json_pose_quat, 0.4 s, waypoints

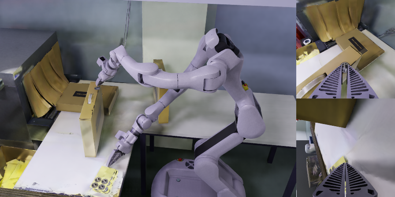R 571 237 24, 57 54 -63, -46 -43 -78, 0. L 702 -143 351, 51 -35 -79, -58 -81 -2, 14. Camera 168 1499 1398, 10 -82 -56, -99 -13 0
{"right": {"position": [0.571, 0.237, 0.024], "rotation": [0.398, -0.827, 0.358, -0.171], "gripper": 0.000}, "left": {"position": [0.702, -0.143, 0.351], "rotation": [0.091, 0.900, -0.291, 0.313], "gripper": 0.014}}

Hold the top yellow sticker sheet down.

{"right": {"position": [0.571, 0.240, 0.022], "rotation": [0.399, -0.827, 0.356, -0.170]}, "left": {"position": [0.634, -0.050, 0.319], "rotation": [0.080, 0.904, -0.333, 0.257], "gripper": 0.024}}
